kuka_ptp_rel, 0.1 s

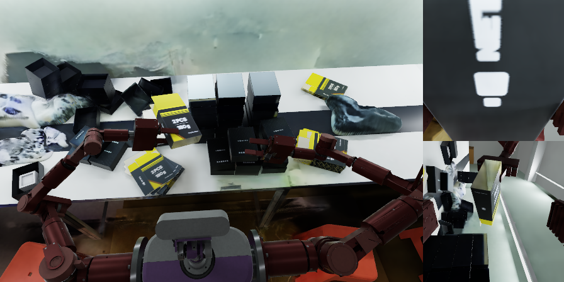R joints 18 27 -33 -103 29 -49 -34, 432 -225 351, 16 98 10, -9 -9 99, 84. L joints 15 52 -36 -104 -107 51 -65, 489 87 380, 15 -93 -33, -1 -33 94, 58. Camera -121 -29 1202, 57 -4 -82, -7 -100 0

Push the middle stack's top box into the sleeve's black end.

R: PTP_REL {A1 -6.58, A2 -2.63, A3 1.36, A4 -2.11, A5 5.65, A6 0.18, A7 -9.32}
R: GRIP(91.5)
L: PTP_REL {A1 1.75, A2 -0.47, A3 2.10, A4 -2.17, A5 6.33, A6 -5.62, A7 -3.63}
L: GRIP(55.2)
